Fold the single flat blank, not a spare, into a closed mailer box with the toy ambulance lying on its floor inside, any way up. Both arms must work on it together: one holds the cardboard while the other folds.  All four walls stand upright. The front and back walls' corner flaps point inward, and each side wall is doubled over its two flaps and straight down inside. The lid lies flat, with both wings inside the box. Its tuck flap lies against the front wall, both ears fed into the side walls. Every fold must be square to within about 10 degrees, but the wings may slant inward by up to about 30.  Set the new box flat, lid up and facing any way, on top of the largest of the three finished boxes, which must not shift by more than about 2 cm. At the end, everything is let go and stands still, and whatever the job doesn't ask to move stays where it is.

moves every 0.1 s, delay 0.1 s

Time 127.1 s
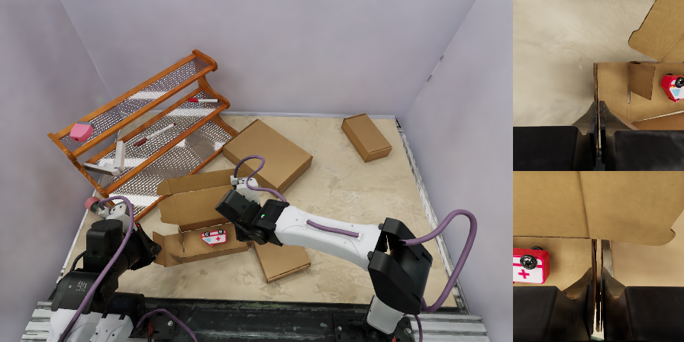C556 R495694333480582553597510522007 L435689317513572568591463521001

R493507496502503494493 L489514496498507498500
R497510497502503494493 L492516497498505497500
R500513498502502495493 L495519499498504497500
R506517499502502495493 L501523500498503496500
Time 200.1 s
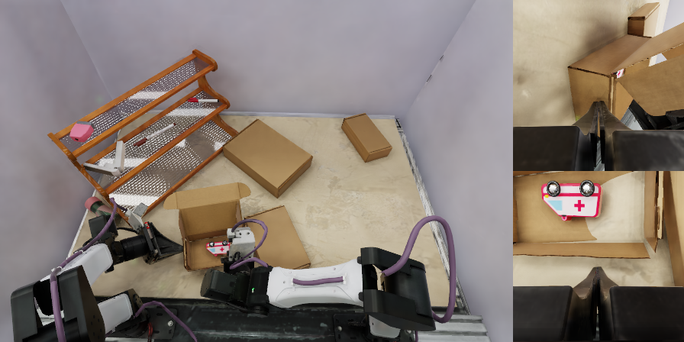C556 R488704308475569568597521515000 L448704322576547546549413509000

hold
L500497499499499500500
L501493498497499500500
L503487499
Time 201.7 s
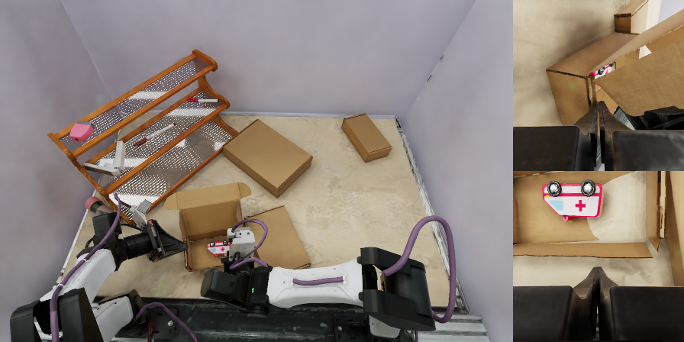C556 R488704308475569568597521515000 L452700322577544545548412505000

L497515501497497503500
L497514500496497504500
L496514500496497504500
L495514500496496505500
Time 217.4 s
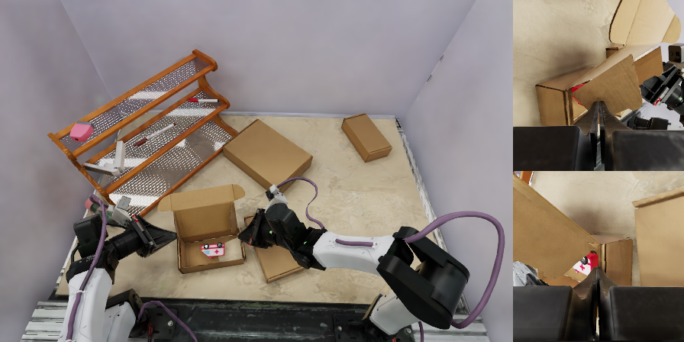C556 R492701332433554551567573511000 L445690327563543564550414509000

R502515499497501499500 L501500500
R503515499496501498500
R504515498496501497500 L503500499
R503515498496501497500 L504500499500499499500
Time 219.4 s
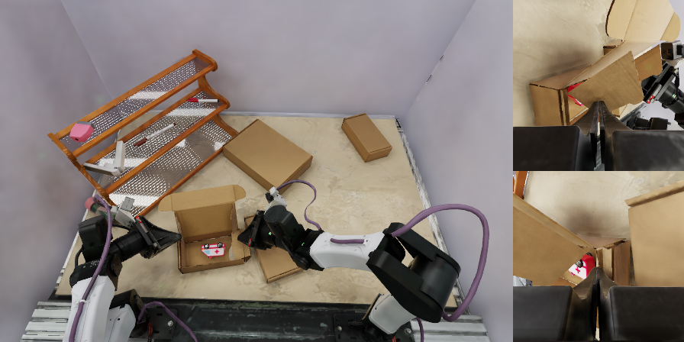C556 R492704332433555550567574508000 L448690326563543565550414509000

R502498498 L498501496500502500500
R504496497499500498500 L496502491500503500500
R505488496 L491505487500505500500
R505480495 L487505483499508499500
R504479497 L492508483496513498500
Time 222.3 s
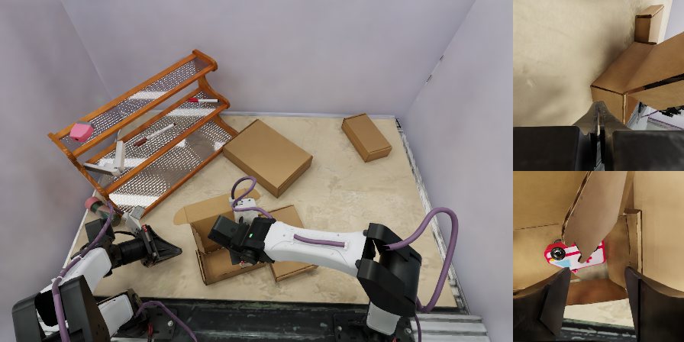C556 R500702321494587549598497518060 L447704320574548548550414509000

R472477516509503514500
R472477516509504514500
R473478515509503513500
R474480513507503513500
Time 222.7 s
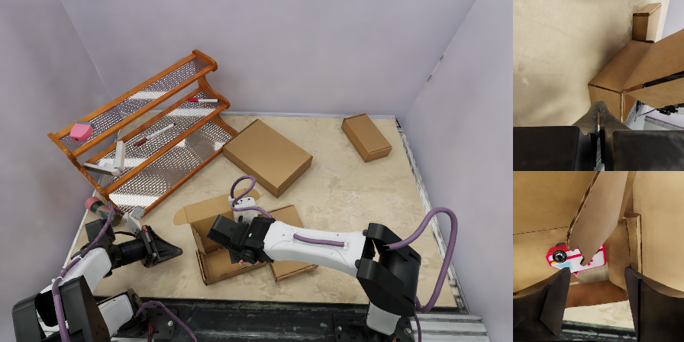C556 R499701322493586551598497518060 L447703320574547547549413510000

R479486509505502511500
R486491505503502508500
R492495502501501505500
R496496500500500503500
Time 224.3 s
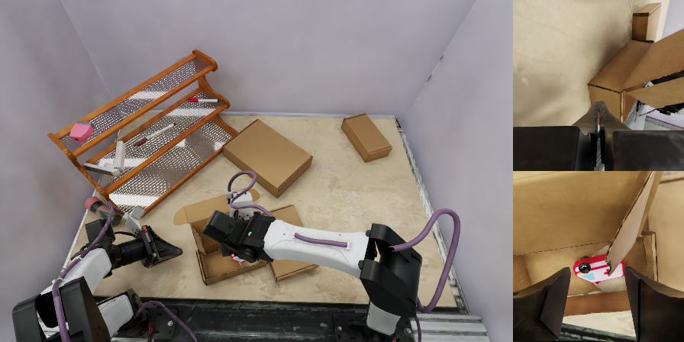C556 R493697325486581556599506516060 L447703320574547547549413509000

hold
hold
hold
R503500496 L499497497499501500500
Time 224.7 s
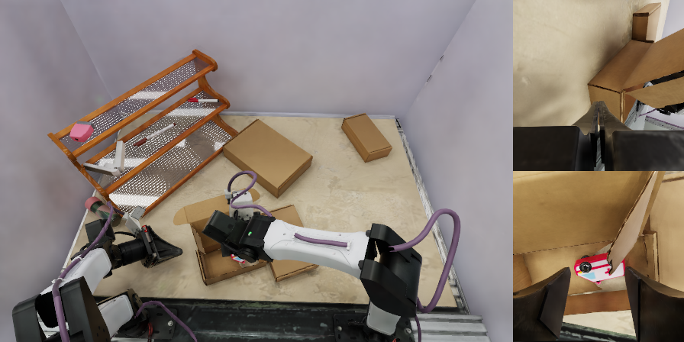C556 R493697325486582556599506516060 L447703320574547547549413509000

R505500491500501500500 L498494494498501500500
R508499483 L494486494
R511500475 L489477498
R513504476500499498500 L486476503503500501500
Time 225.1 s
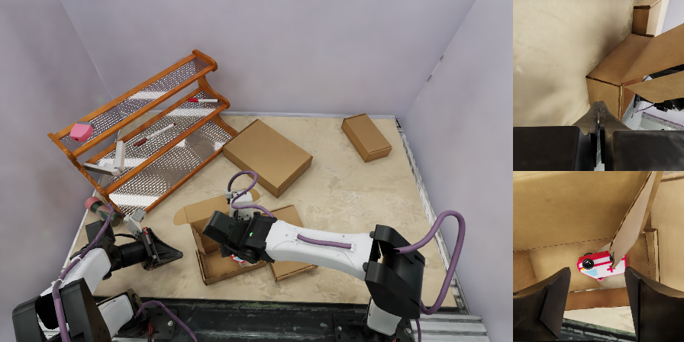C556 R493695324484581556598508516060 L448703318575548545548413512000

R516508482500499496500 L489481503503500501500
R525510496500496495489 L495489500
R532510505500493496489 L497492500
R529509506501493496491 L497492503
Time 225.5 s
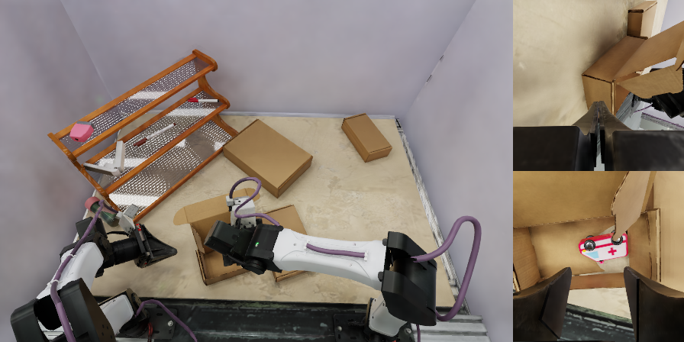C556 R495693318481581555598509520055 L445698318574549546549414512000

R524506510501493498485 L496492505503500500500
R516506509501493499486 L496492505503500500500
R517511507500493498490 L496493505504500500500
R518512507500494498500 L496493505503500500500
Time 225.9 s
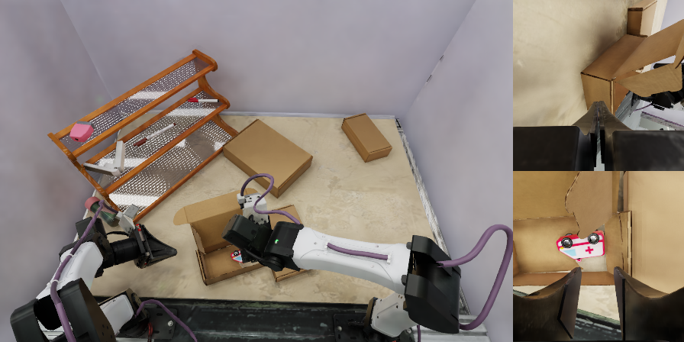C556 R502692320479581555597508525037 L445698318575549545549414512000

R514510505500494499500 L498496503
R510512504500496499500 L500498501
R507514503500497499500
R507517503
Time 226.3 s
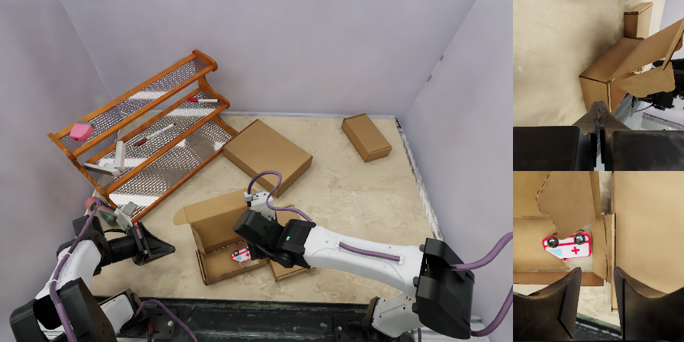C556 R506692322477581554595508529037 L444696319574548547550414509000

R508519503
R507517502
R505514501
R503511500
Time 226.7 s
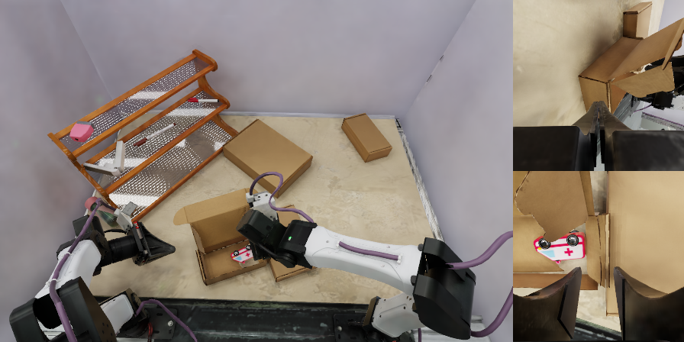C556 R508695323477581553595507530037 L444696319575548547549413509000

R503510500
R503510500
R503510500
R504510500
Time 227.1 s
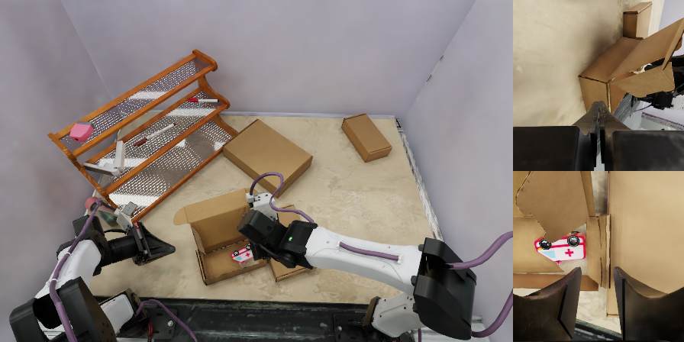C556 R508695323476581554595508530037 L444696319575548547549413509000

R504509500
R502506501
R500502501
hold
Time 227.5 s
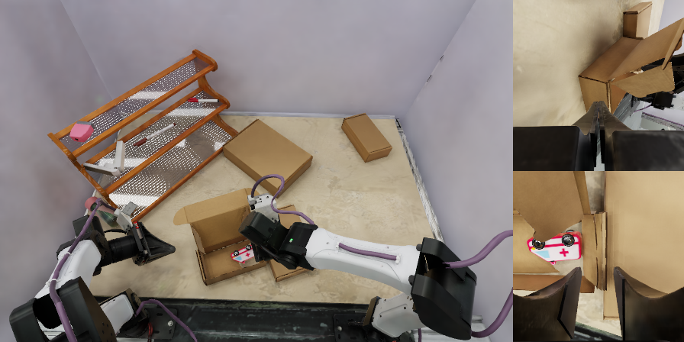C556 R509697323477581553595507530037 L444696319575548547549413509000

hold
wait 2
R499504500
R498506501
R498512502500501500495
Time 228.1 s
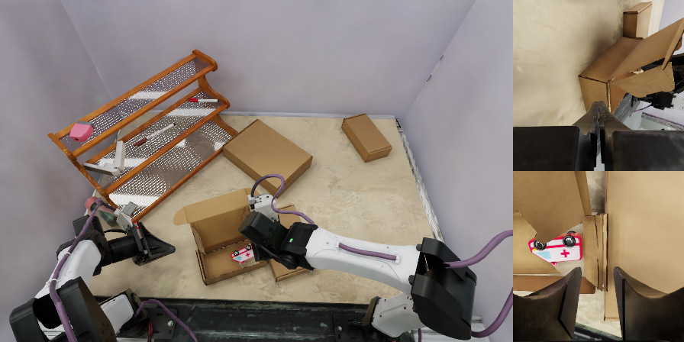C556 R509697323477581554595507531037 L444696319575548547549413509000

R498518502499501499495
R499521501499501498493
R499519500499501498495
R496512499499501499487
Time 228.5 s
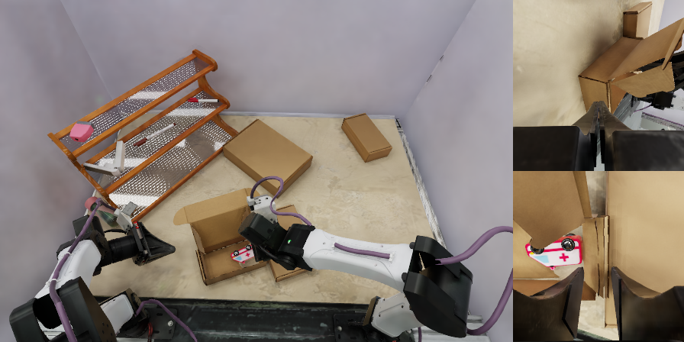C556 R508700323477581554595507530031 L444696319575548547549413509000

R493508498499501499490
R491506497500500499489
R491505498500501500495
R490503499
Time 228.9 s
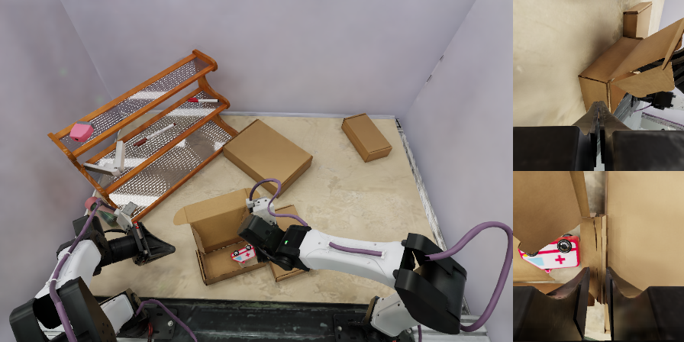C556 R508703323478582553595506530017 L444696319575548547549413509000

R490504500
R491507500
R493509500
R494510499
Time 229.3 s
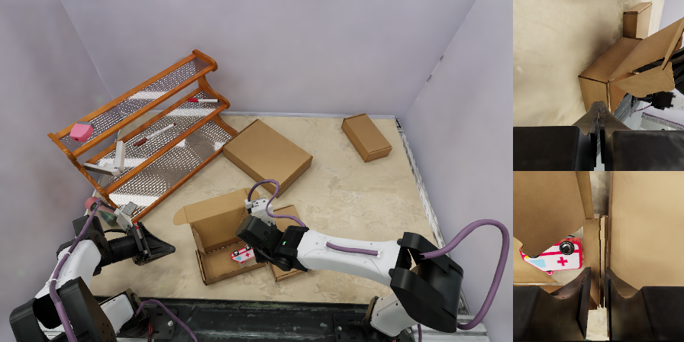C556 R507704323478582553595506531016 L444696319575548547549414509000

R497510498500501500492
R499511497500501500492
R500509497500501499486
R500509497499501499491
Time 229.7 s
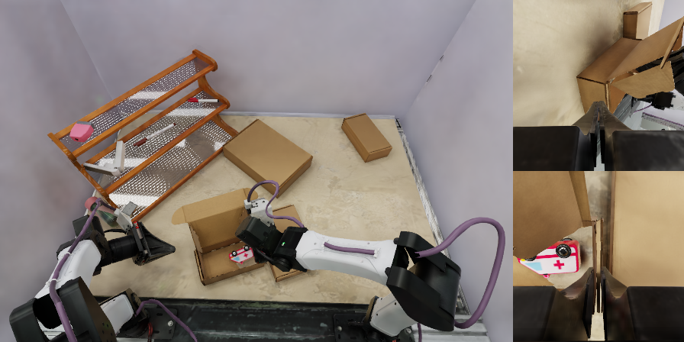C556 R507705324477581553595507531008 L444696319575548547549414509000

R500509497499501499492
R500509497499501499492
R500509497499501499492
R500509497
R500509497
R500508498
R500508498
R500508497
R500508497
R500508497
R500508497
R500508497
R500508497
R500508497
R500508498
R500508497
R500508497
R500508497
R500508497
R500507498
R501507498
R500504499
R500502499
R497501499
R494501499499502499493
R489501501499504499493 L499500501
R485500504499506499492 L499500502500499500500
R483500507499507499492 L503500505500498500500
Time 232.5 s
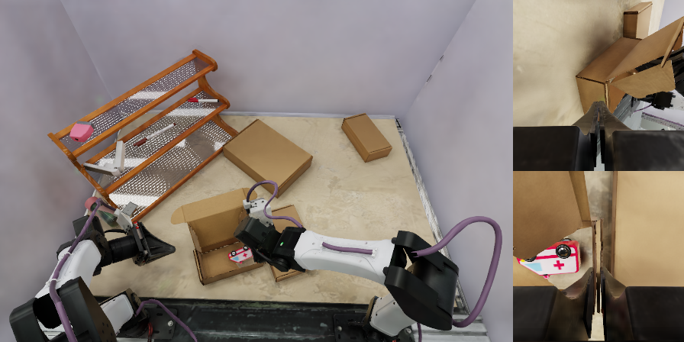C556 R505705324478581554595506530008 L444696319575548547549413510000

R484501507499508499492 L506501508501497501500
R489501505499507499492 L506500507
R492501505499507499492 L506500508
R494501505499506499492 L504500508501498502500
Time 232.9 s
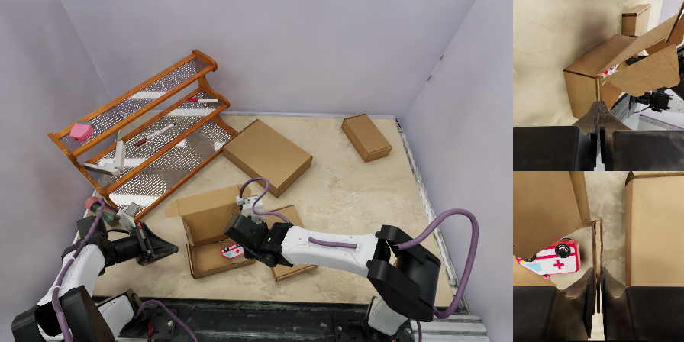C556 R501705326480581555597507525008 L446697320574547548548413511000

R493501505499506499492 L507503506
R493501506500506499492 L507503506
R495501504500505498492 L504502506501498502500
R495500504500504498492 L502501505501498503500
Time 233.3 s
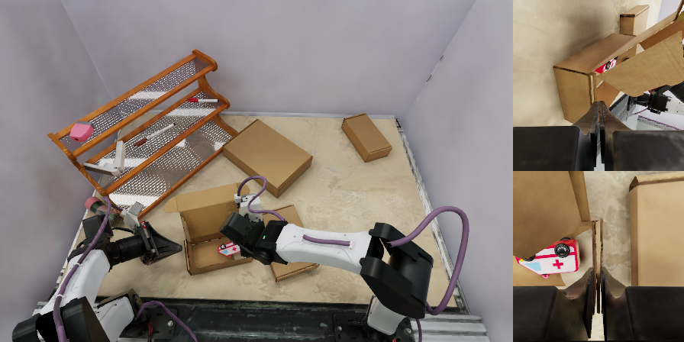C556 R499705327481581555597508522008 L448697320575546548547412511000

R495500504500504498492 L501502503501499503500
R496500504500504499492 L501502502502500503500
R498500503500503499492 L500502502501500503500
R500501502500503498492 L499502503501500503500
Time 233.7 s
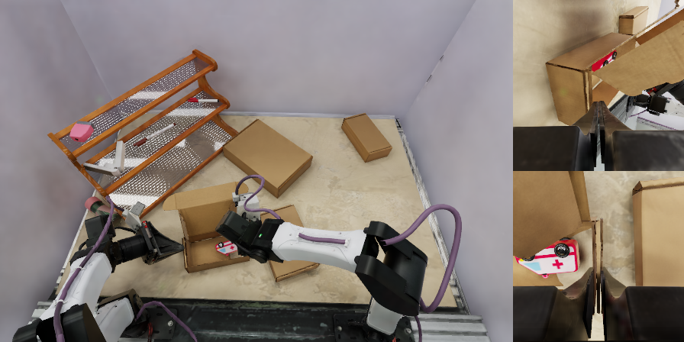C556 R497705328482581555598507520008 L449697321575546548547412512000

R500500502 L499501503502500503500
R500500502 L498501503502500503500
R500500502 L498501503502500503500
L499501502501500503500
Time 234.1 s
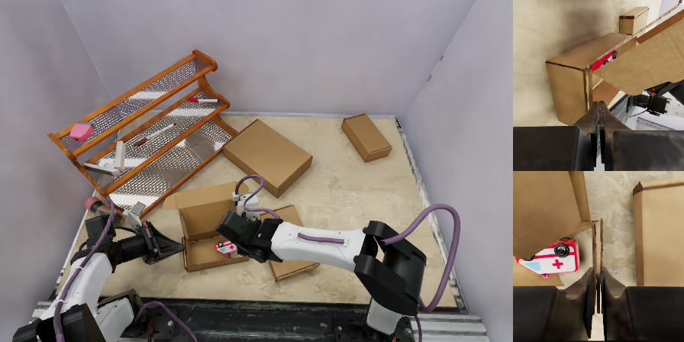C556 R497705328483581555598507519008 L449697321574546548547413512000

L499501502
R502501501
R502501501
R502501501
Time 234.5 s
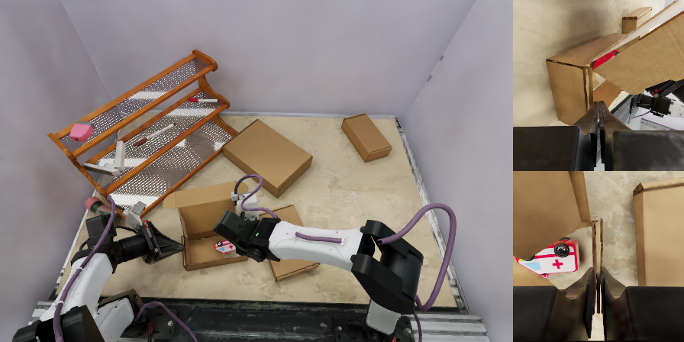C556 R497705329484582556598507518008 L449698321573548548549414511000

R502500501
R502500501
R502500501 L501500501
R502500500 L501501502501499500500
R502500500 L503505503
R502500500 L504509502502500500500
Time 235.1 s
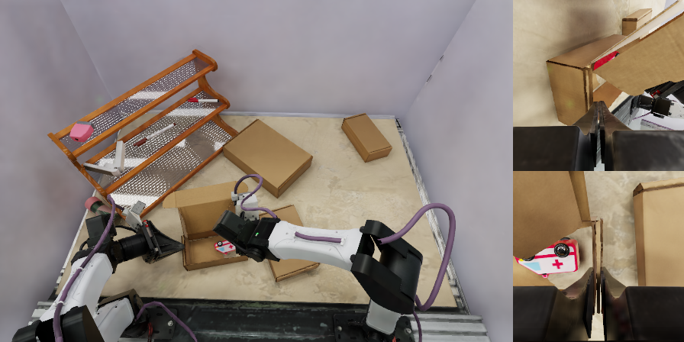C556 R496705329484582556598507518008 L449698322573548549549414511000

R502500500 L503509500
R502500500 L501509500
R502500500 L500509500
R502501500 L501511499
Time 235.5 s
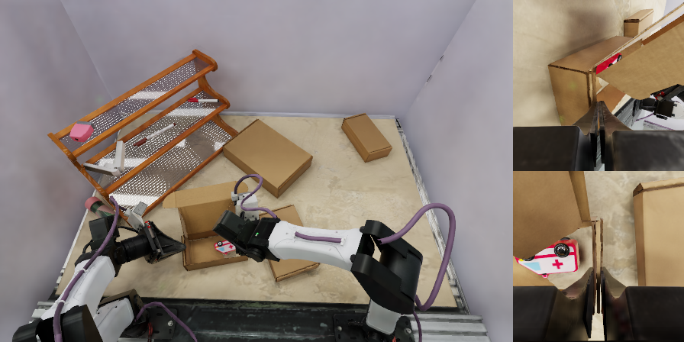C556 R496705329484582556598507518008 L450700322573547550550414509000

R502501500 L501509498
L501511497498500500500
L500512496497500501500
L500512496497500501500
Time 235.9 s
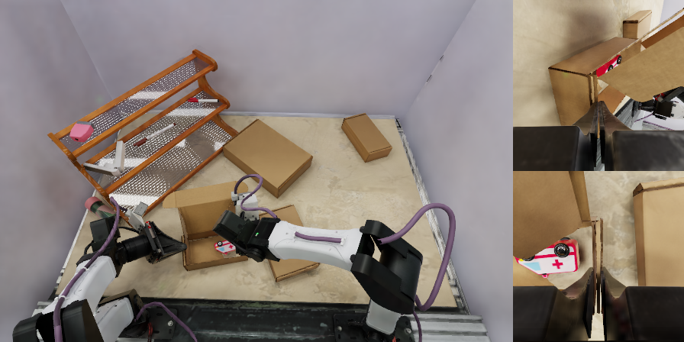C556 R496705329484582556598507518008 L450700323574545550548412508000

R502501500 L500512495497500502500
L500511495497500502500
L499511495497499503500
L499511495497499503500
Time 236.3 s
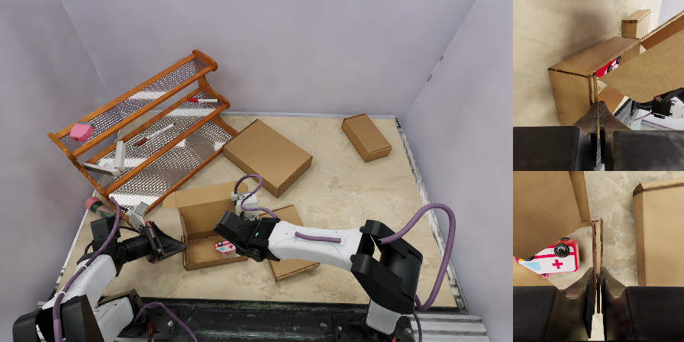C556 R496705329484582556598507518008 L450700323575544550547412508000

L499511495497499503500
L500510495497500502500
L500510495497500502500
L500510495496500502500
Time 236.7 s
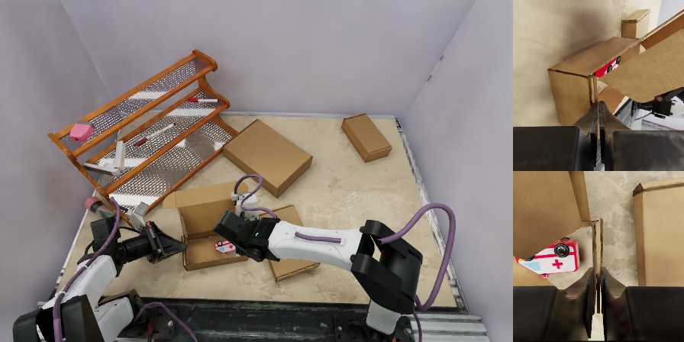C556 R496705329484582556598507518008 L451701323575544550547412507000

L500509495497499502500
L499509495497499502500
L499509495496499502500
L499509495496499502500
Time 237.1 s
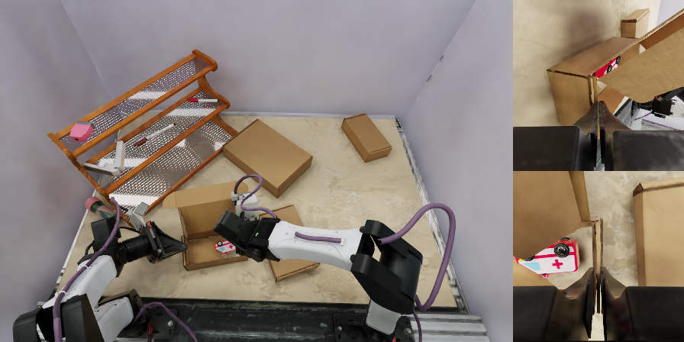C556 R496705329484582556598507518008 L451701323575543550547412507000

L499509495496499502500
L499509495496499502500
L499509495496499502500
R501500501500500500509 L499509495496499502500
L499509495496499502500
R500501502500500500514 L499509495496499502500
R499501502500499500511 L499509495496499502500
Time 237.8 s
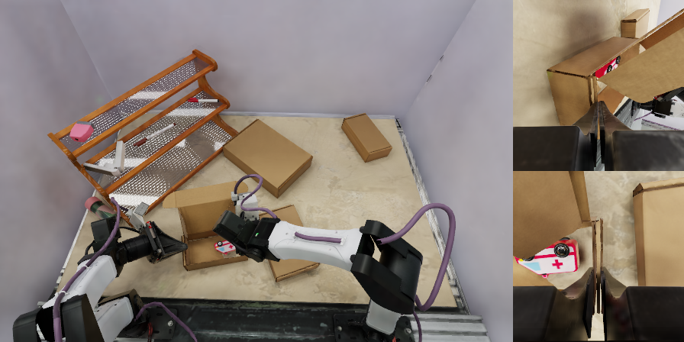C556 R497705329485581556598506518009 L451701323575543550547412507000

R497501502500499501508 L499509495496499502500
R492499502499499503500 L499509495496499502500
R492503502499499503500 L499509495496499502500
R492507502499499503500 L499509495496499502500
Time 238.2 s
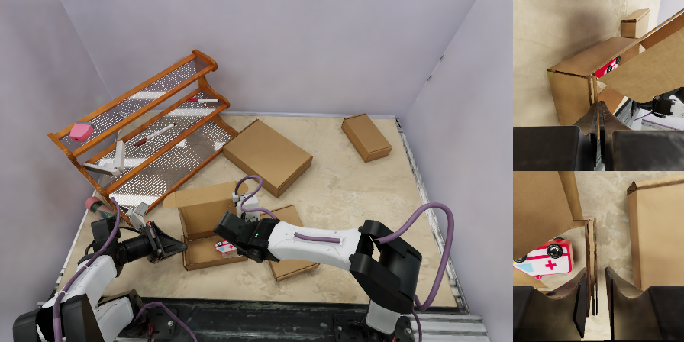C556 R498706329487582556598504517019 L451701323575543550547412507000

R492508502499499503500 L499509494496499502500
R493507501499499503500 L499509495496499502500
R491502501499499504507 L499509495496499502500
R490500500499499503507 L499509495496499502500
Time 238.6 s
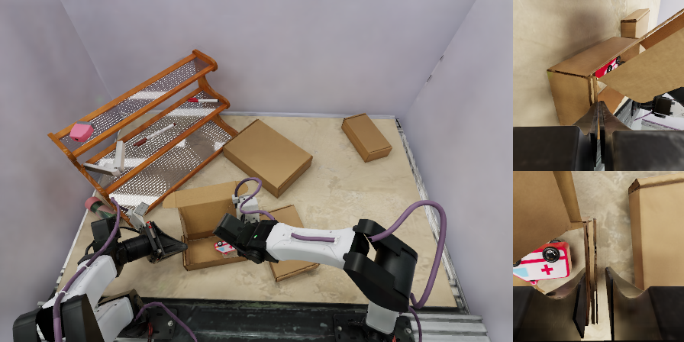C556 R498709329488582556599503517020 L451701323575543550547412507000

R489498500499498503512 L499509495496499502500
R485495500499498505508 L499509495496499502500
R483493500499498505512 L499509495496499502500
R480491500499498506508 L499509495496499502500
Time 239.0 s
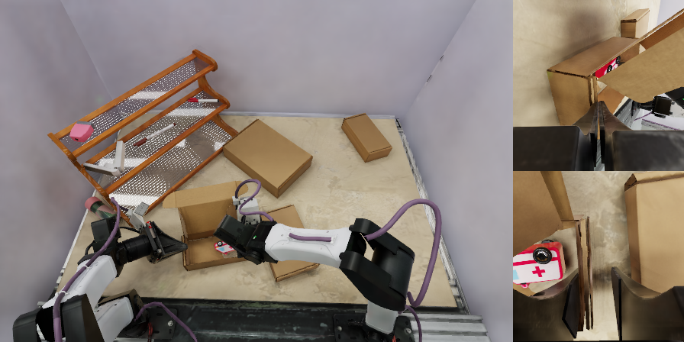C556 R499711329490582556599501517033 L451701323575543550547412507000

R479490501499498507511 L499509495496499502500
R477488501500498508507 L499509495496499502500
R477486501500498508505 L499509495496499502500
R477484500499498508500 L499509495496499502500
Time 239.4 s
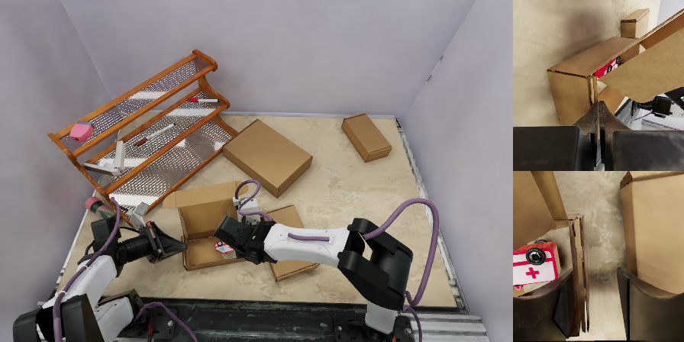C556 R500711329492583556599498516044 L451701323575543550547412507000

R478478499499498508500 L499509495496499502500
R480471498499498508500 L499509495496499502500
R480461498499498508500 L499509495496499502500
R480451498499498509500 L499509495496499502500
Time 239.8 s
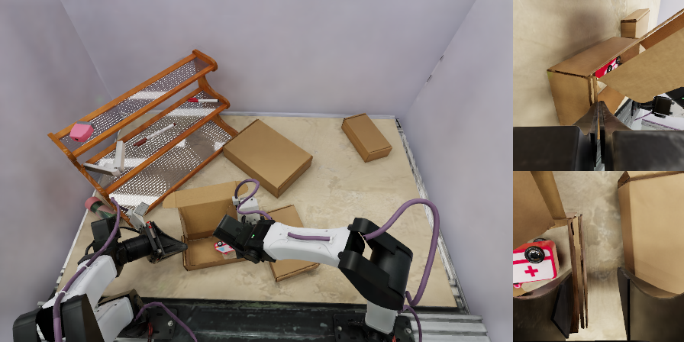C556 R501710328494583555599496516045 L451701323575543550547412507000

R476443498500498510505 L499509495496499502500
R474439498501498512505 L499509495496499502500
R471445498501498512517 L499509495496499502500
R470454498501498512514 L499509495496499502500
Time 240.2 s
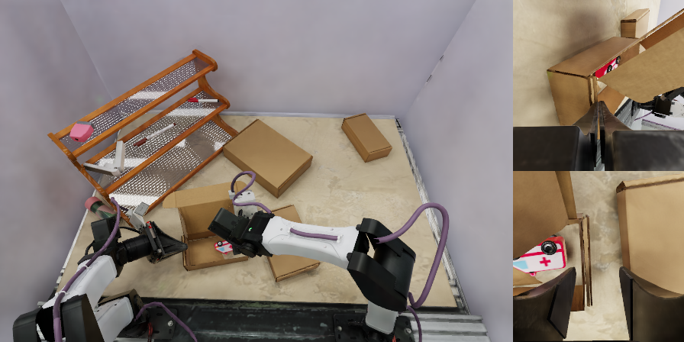C556 R499702329494583555598496517051 L451701323575543550547412507000

R474465498500499512510 L499509495496499502500
R477472498500499511500 L499509495496499502500
R479477498500499511500 L499509495496499502500
R478477499500499511500 L499509495496499502500
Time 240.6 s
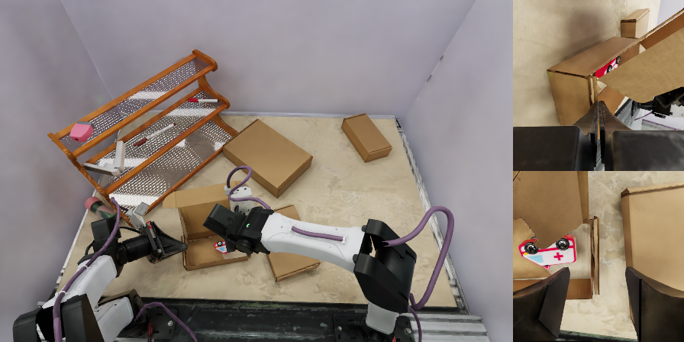C556 R497697328493583555598496518062 L451701323575543550547412507000

R477477499501499512500 L499509495496499502500
R477477500501499512500 L499509495496499502500
R477478500501499512500 L499509495496499502500
R477478500500499512500 L499509495496499502500
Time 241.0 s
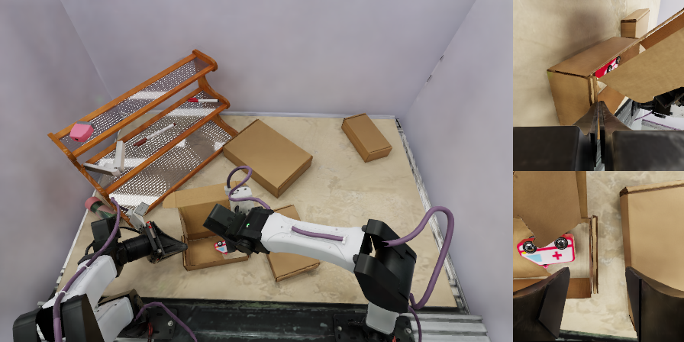C556 R497697328494583555598496518062 L451701323575543550547412507000

R478479499500499512500 L499509495496499502500
R482483499500499510500 L499509495496499502500
R488489497499499508500 L499509495496499502500
R492493497499499505500 L499509495496499502500
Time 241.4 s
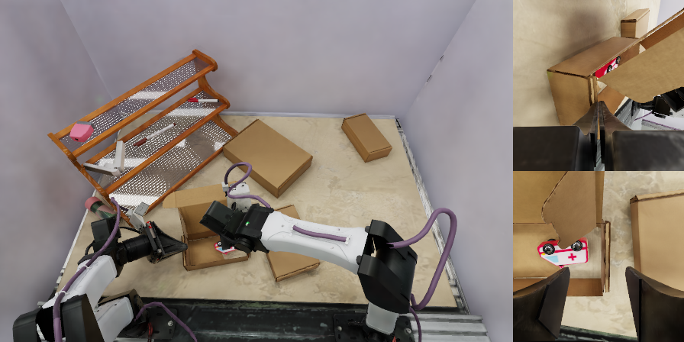C556 R493693329488582556598502517062 L451701323575543550547412507000

R495496498499500503500 L499509495496499502500
R498499499 L499509495496499502500
L499509495496499502500
L499509495496499502500
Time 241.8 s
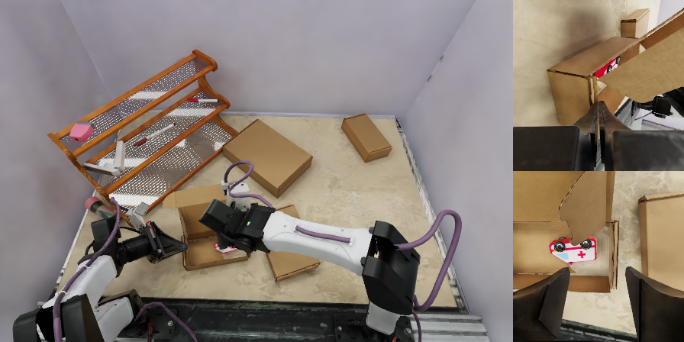C556 R492691328485582556598506518062 L451701323575543550547412507000

R501502501 L499509495496499502500
R501502501 L499509495496499502500
R501502501 L499509495496499502500
R501501501 L499509495496499502500
L499509495496499502500
L499509495496499502500
L499509495496499502500
R499502503 L499509495496499502500
R497504506 L499509495496499502500
R495505511500499499500 L499509495496499502500
R493509517 L499509495496499502500
R493512521 L499509495496499502500
